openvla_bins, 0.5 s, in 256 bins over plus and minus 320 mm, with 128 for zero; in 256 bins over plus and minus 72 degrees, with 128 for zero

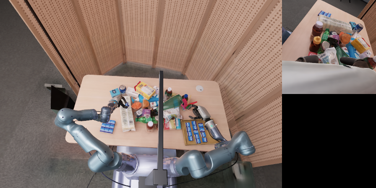R 355 137 1134, -88 16 45, -10 -98 16, 43, tips -28 92 115, -46 131 134, -46 75 91, -54 66 71, -70 68 55. L -108 84 1150, 73 43 53, -21 -60 77, 33, tips -5 94 117, 12 125 139, 18 75 88, 38 80 89, 57 85 83. Camera 1308, 1 -51 -86

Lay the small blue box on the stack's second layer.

178 145 145 116 176 115 126 128 128 128 128 128 128 128 128 128 128 128 128 128 128 128 93 155 145 153 105 162 30 128 128 128 128 128 128 128 128 128 128 128 128 128 128 128
